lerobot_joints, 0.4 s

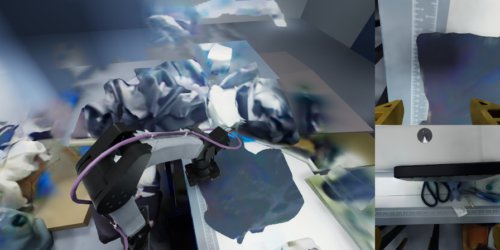R joints -13 77 98 -84 -7 -10, 272 -201 321, 47 1 -88, -1 -100 -2, 93. L joints 32 91 55 -48 1 -66, 244 306 65, 11 4 -99, 98 13 12, 53. Camera 135 -2 701, 11 67 -73, 99 -17 0
{"right_j1.pos": -13.0, "right_j2.pos": 76.7, "right_j3.pos": 97.8, "right_j4.pos": -83.8, "right_j5.pos": -6.8, "right_j6.pos": -10.3, "right_grip.pos": 100, "left_j1.pos": 31.8, "left_j2.pos": 90.6, "left_j3.pos": 55.0, "left_j4.pos": -47.9, "left_j5.pos": 1.4, "left_j6.pos": -65.9, "left_grip.pos": 57}

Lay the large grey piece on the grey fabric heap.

{"right_j1.pos": -13.0, "right_j2.pos": 76.7, "right_j3.pos": 97.8, "right_j4.pos": -83.8, "right_j5.pos": -6.8, "right_j6.pos": -10.3, "right_grip.pos": 100, "left_j1.pos": 32.6, "left_j2.pos": 92.0, "left_j3.pos": 53.9, "left_j4.pos": -47.0, "left_j5.pos": 2.2, "left_j6.pos": -68.3, "left_grip.pos": 56}
